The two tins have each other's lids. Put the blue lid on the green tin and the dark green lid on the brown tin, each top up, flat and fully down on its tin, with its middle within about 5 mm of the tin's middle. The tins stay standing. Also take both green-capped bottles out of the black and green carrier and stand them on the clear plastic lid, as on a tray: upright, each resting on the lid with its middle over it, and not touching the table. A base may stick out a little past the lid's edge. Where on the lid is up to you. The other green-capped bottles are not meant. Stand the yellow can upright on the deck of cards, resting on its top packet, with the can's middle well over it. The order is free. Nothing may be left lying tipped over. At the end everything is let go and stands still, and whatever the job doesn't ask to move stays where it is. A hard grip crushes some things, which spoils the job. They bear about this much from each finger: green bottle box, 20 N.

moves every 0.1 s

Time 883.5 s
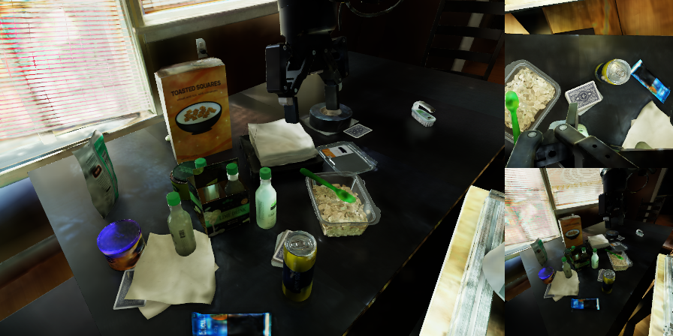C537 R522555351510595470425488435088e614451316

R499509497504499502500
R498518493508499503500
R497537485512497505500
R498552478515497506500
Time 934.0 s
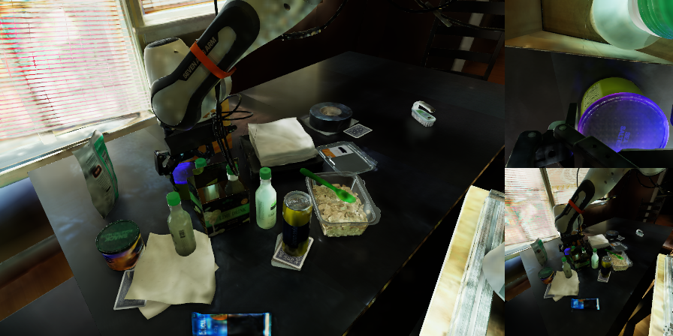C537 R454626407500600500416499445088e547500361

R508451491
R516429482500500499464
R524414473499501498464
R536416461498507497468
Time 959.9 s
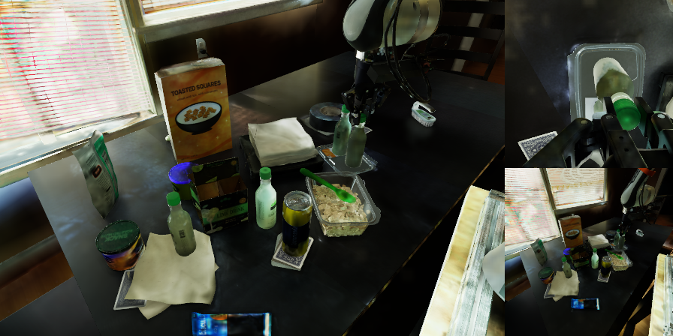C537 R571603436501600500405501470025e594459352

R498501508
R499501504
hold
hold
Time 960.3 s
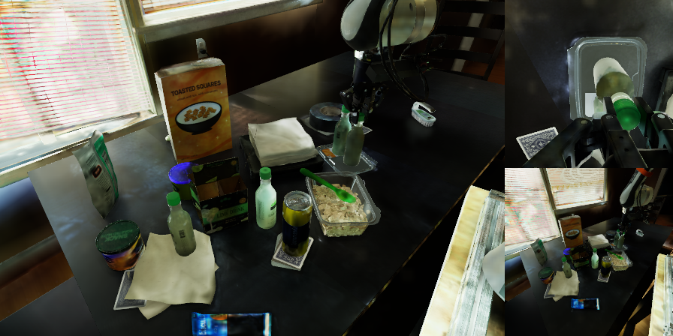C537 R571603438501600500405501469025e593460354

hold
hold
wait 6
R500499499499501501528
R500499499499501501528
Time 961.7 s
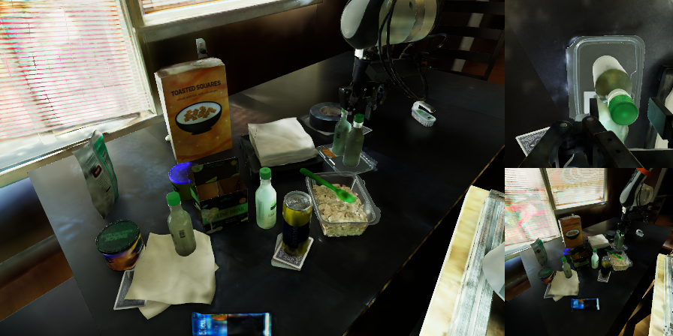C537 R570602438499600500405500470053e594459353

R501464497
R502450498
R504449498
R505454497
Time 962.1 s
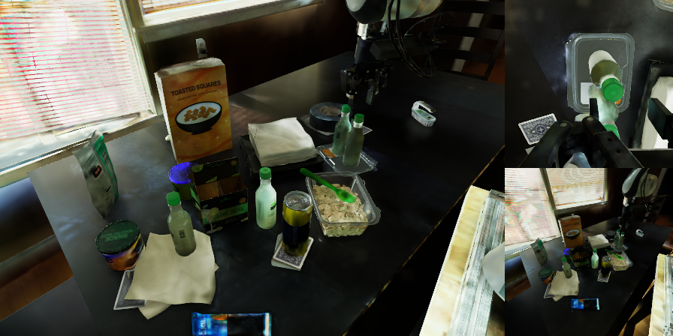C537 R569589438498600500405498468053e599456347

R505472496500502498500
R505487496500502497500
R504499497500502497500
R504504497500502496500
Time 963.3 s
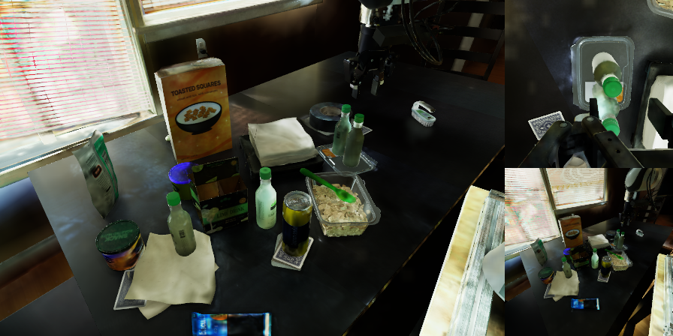C537 R571584437500600500405500470053e603454343

hold
R499500502
R499500502
R499500502
R499500502
R499500502
R499500502
R499500502
R499500502
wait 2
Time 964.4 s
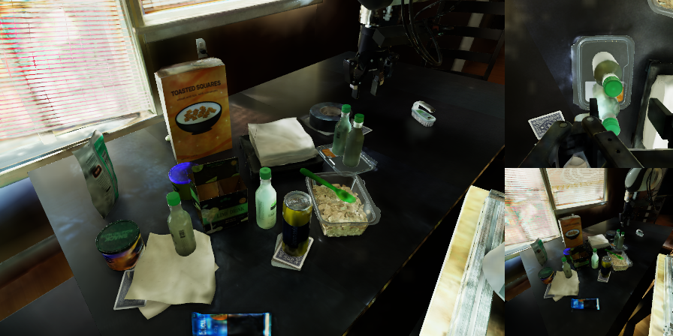C537 R571584437500600500405500470053e603454343

hold
hold
hold
hold
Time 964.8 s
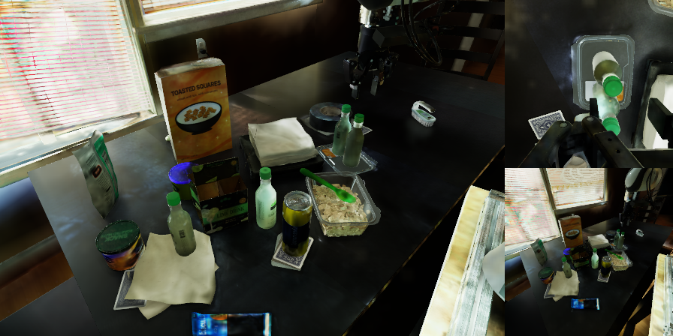C537 R571584437500600500405501470053e603454343

hold
hold
hold
hold
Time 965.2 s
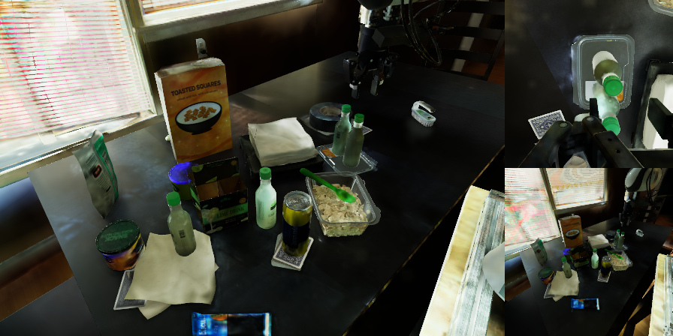C537 R571584437500600500405501470053e603454343

done
